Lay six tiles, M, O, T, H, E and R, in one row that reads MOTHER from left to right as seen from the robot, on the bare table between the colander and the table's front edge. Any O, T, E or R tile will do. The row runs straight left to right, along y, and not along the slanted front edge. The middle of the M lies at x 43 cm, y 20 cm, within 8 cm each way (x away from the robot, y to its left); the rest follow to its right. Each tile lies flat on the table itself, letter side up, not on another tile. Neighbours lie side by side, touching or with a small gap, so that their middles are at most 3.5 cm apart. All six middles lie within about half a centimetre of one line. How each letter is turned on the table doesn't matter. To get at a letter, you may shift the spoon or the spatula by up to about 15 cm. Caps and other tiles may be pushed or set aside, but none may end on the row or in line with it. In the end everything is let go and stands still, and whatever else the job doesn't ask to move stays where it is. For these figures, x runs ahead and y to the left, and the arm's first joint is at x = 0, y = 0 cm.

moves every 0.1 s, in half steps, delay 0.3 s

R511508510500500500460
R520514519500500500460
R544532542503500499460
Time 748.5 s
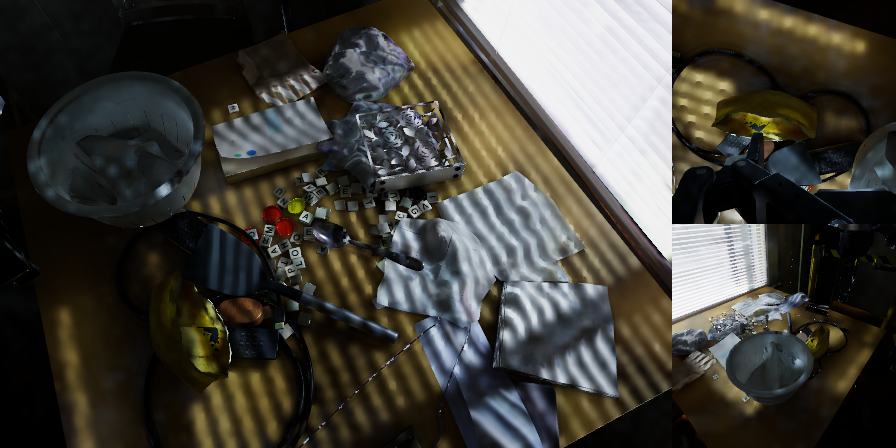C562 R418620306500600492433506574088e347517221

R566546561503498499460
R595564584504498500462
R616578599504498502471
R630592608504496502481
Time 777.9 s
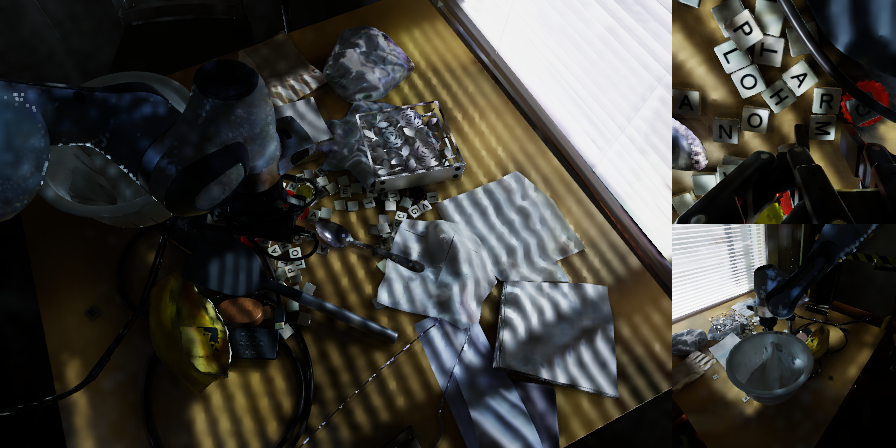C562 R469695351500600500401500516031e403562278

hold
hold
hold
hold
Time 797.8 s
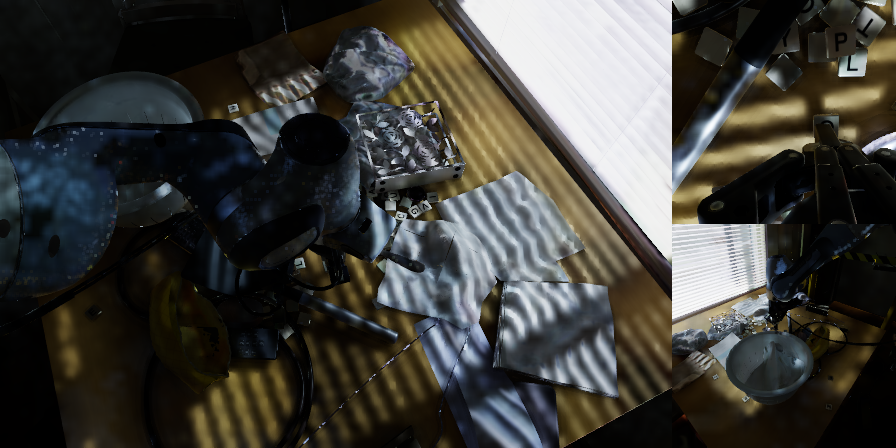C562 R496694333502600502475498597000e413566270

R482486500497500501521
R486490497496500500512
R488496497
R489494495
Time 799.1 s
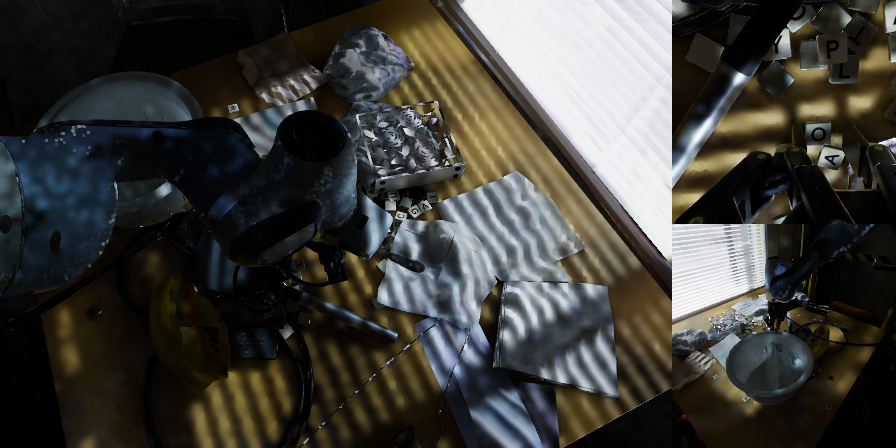C562 R494694334502600502474498597034e412566271

R494492490
R491496491
R492500494
R495500496
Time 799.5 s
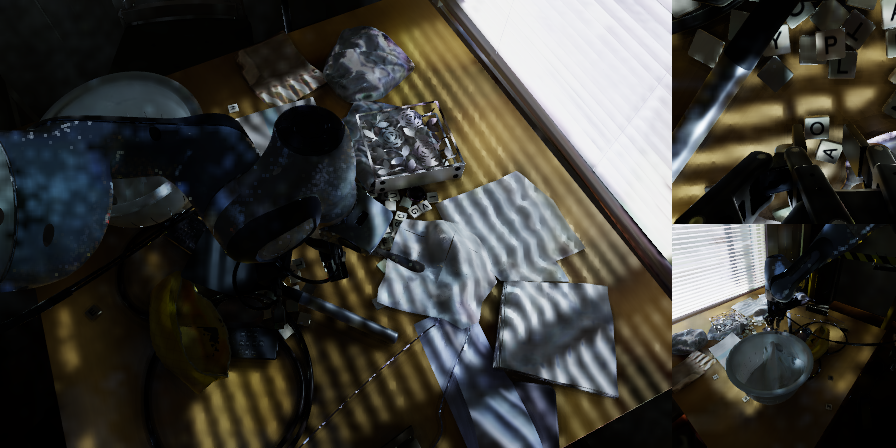C562 R495693334503600501475499597034e412566271

hold
hold
hold
hold
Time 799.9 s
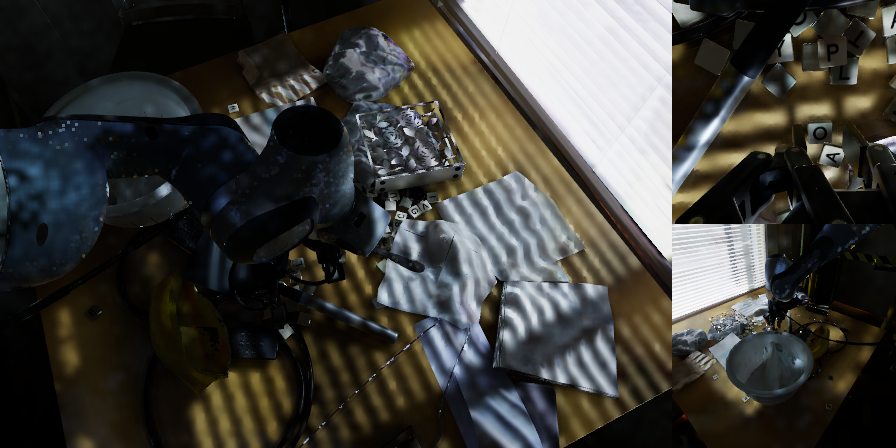C562 R494692333502600501475500597034e411565271

R500504500500492500500
R497506501499486502500
R496510500499488502500
R496514500499490502500
R496514503501490503500
R498514504501492503500
R500512504502492501500
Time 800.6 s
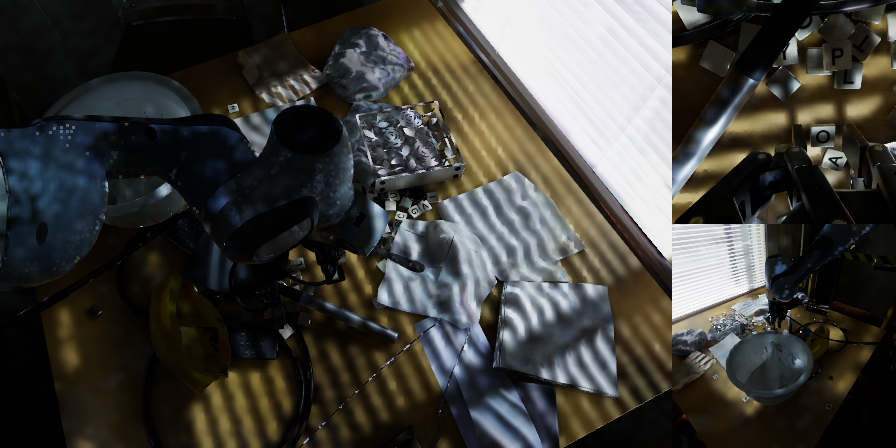C562 R493693332501600500474501596034e411565271

R502512505502492501500
R502512505502492501500
R504510506502492501500
R504510506502494501500
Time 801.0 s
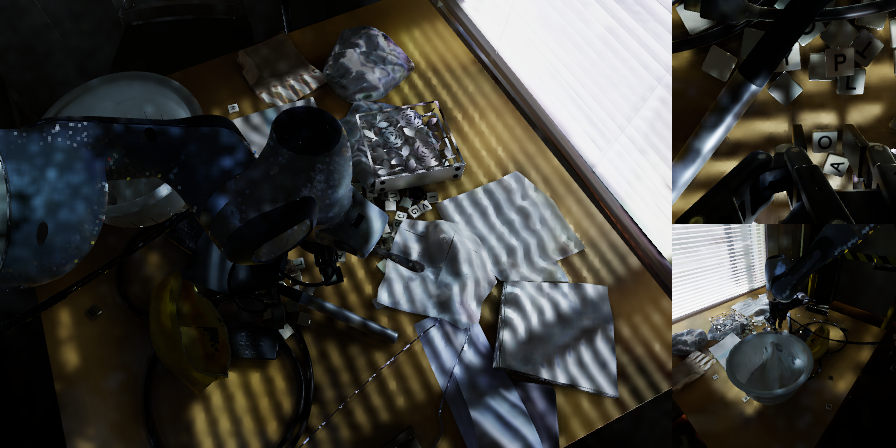C562 R492693332501600499473501596034e411565271

R504510506
R506508505
R509506504
R511502505
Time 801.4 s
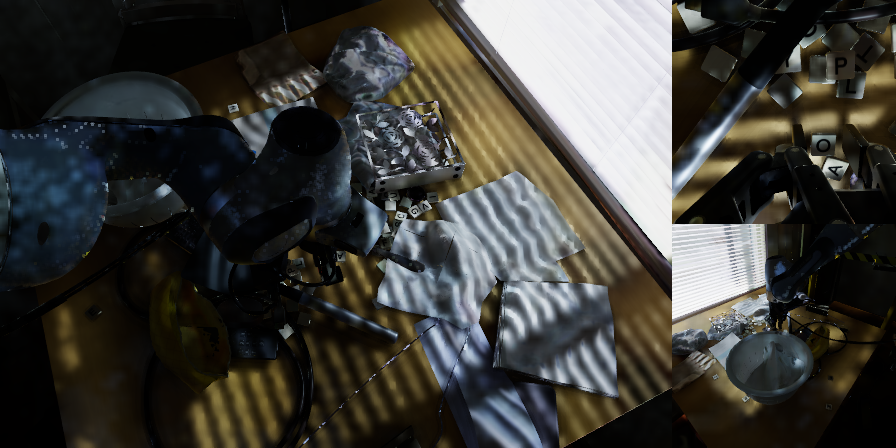C562 R492694332500600499470501595034e411565271

R511500505
R506500505
R503500504
hold
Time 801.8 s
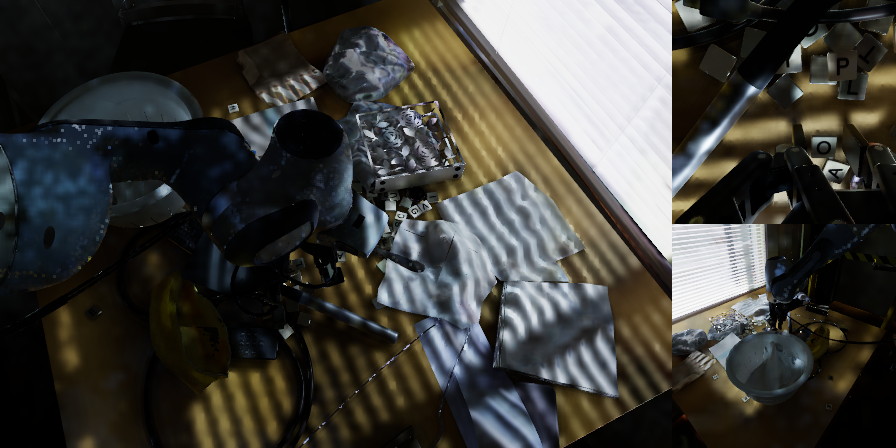C562 R493695332500600500470500595034e412566271

hold
hold
hold
R498500499500500500467
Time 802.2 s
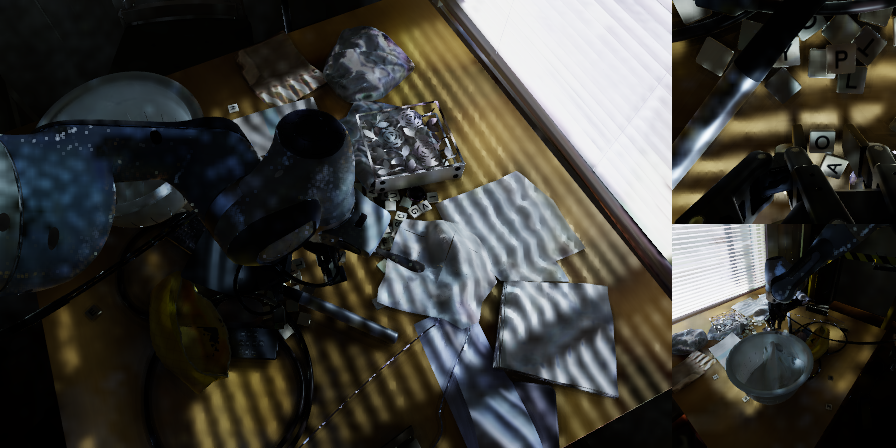C562 R493695333500600500470500595034e412566271

R498500499500500500467
R499500497500500500470
R497502496500500500480
R497502496500500500483
R497502496500500500483
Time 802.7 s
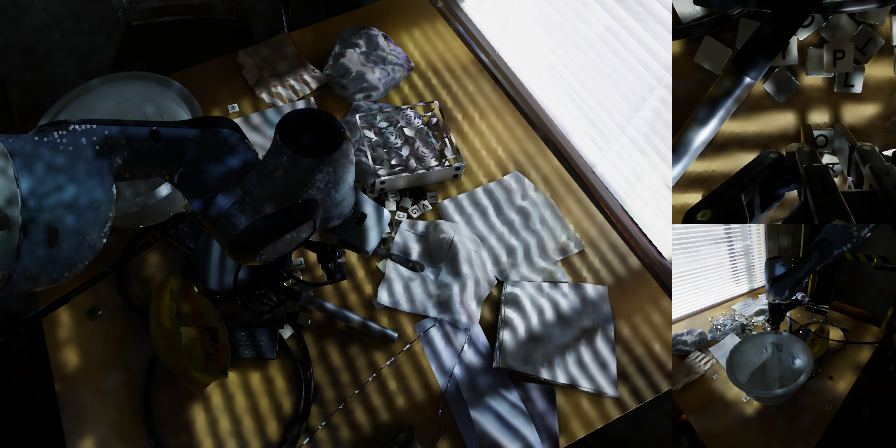C562 R493694333500600500470500595017e412566271

R497502496500500500483
R497502496
R497502496
R497502496
R497502496
R498482495
R498464495
R492416489
R484372483
R450334457
R418316431499496502490
R379344401496490503490
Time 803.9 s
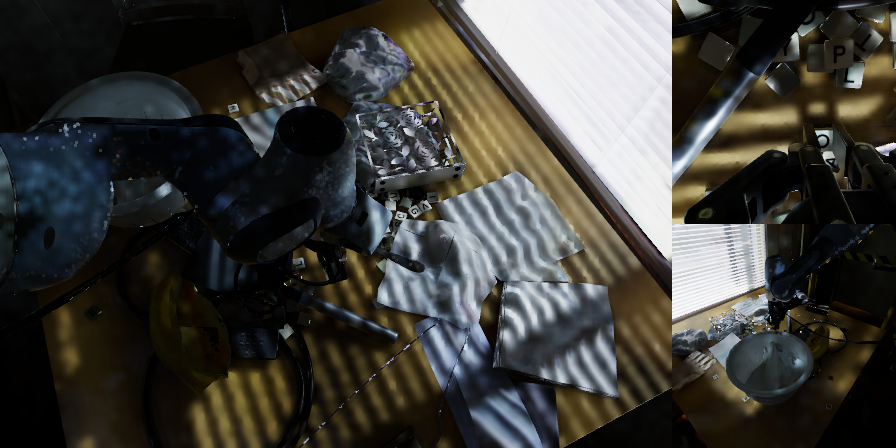C562 R494690333501600501470500595017e410561269

R350378378496486503490
R328420369496478503490
R320446372500474500490
R313462386503468499490
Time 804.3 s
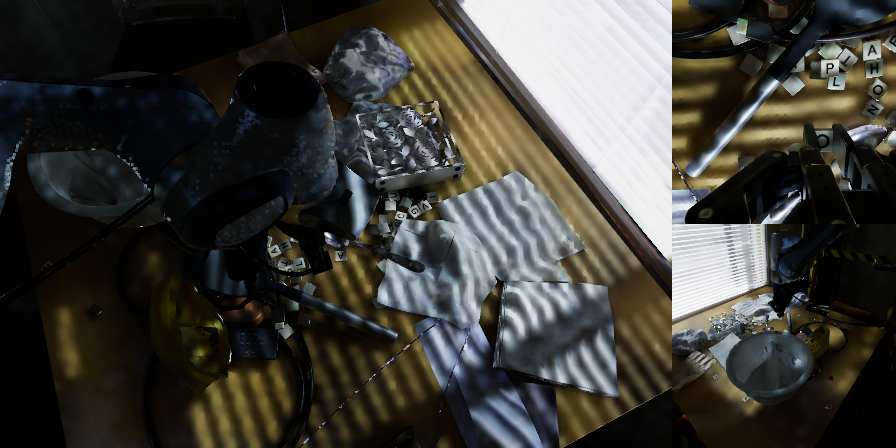C562 R484668324501600500467500594017e401544262

R310470398504464497490
R304476422504462497490
R304480442504460495490
R305490471503462495490
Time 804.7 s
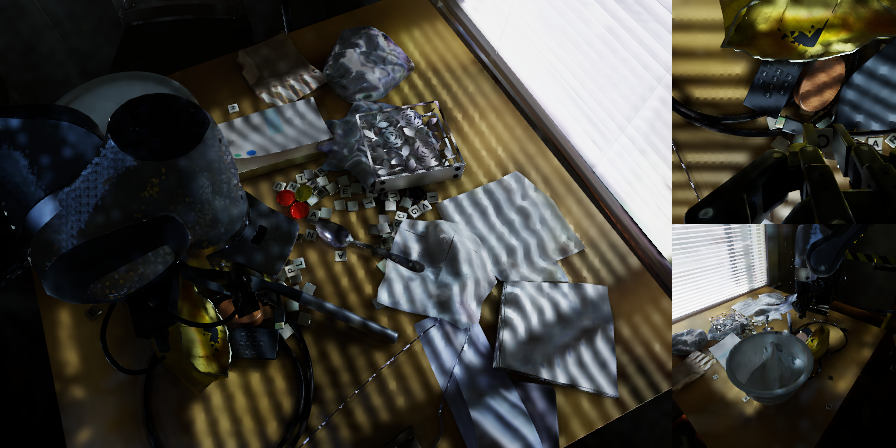C562 R463665310499600499455500589017e388530252

R309498495503462495490
R316508521504464495490
R324514541505466494490
R335522560504474495490
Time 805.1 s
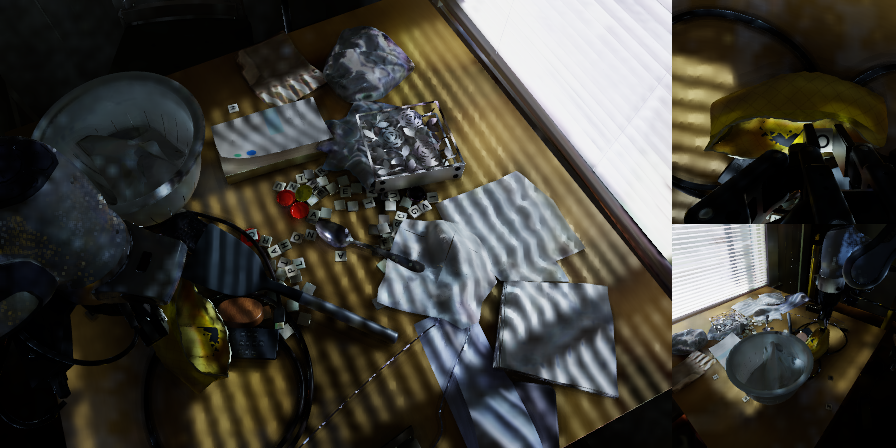C562 R430667302498600498437500577017e372521244

R341526574504482495490
R358536586504492495490
R373546596
R404566591
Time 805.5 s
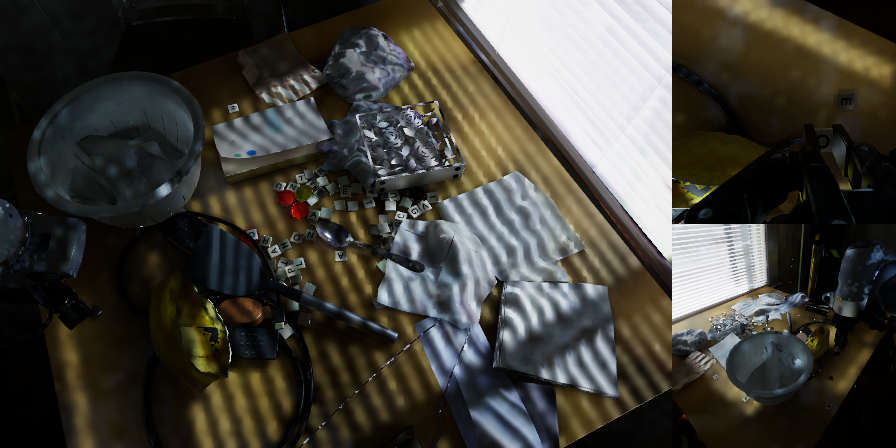C562 R403672309499600499423500564017e365520245

R431580586504506502490
R464582574504508502490
R488580561501508503490
R504566546502508501490
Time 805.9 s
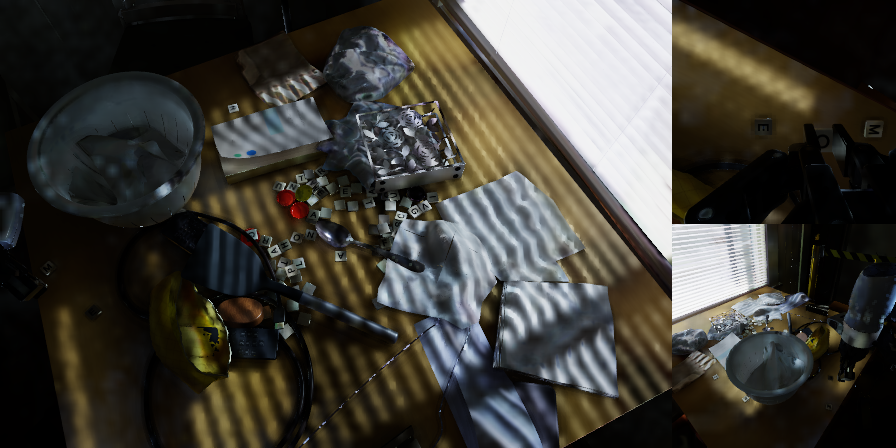C562 R385679319501600500421501561017e367523253

R510552538500508500490
R510536534501506498490
R509524531502506496490
R508512529504506497490
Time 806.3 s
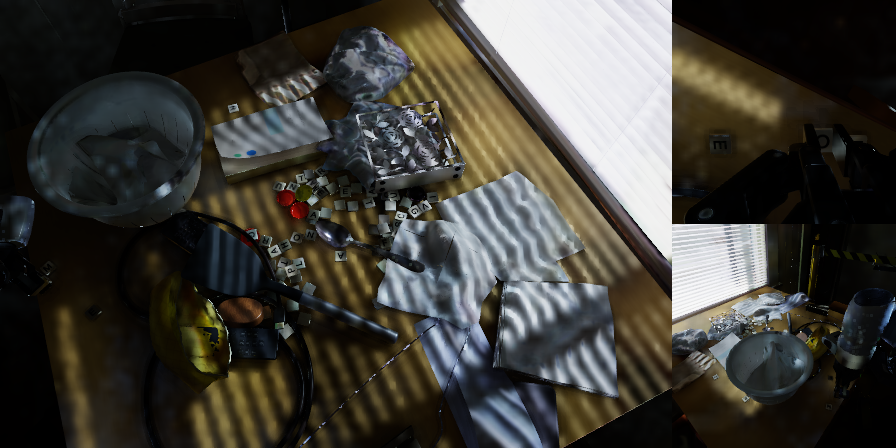C562 R382690323499600500421500562017e372529263

R507504526504506497490
R508500524504506497490
R508498524502506496490
R509496522502506496490
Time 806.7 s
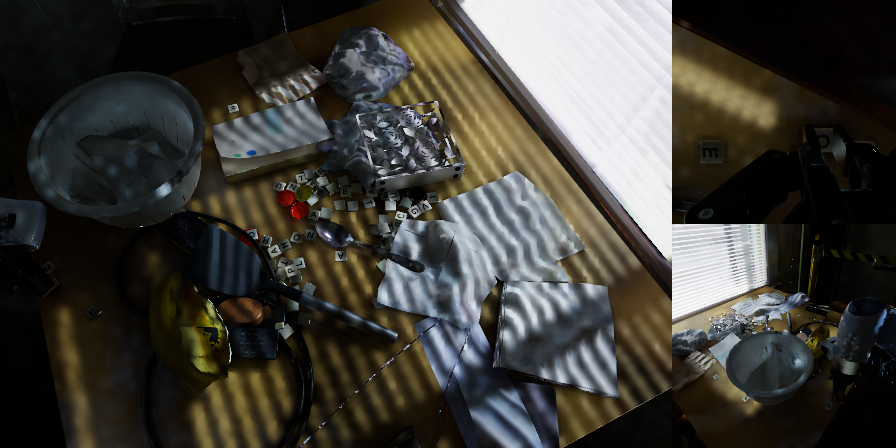C562 R382693324499600499421500562017e374531267

R509496522502506496490
R506498519
R505500512
R502500505
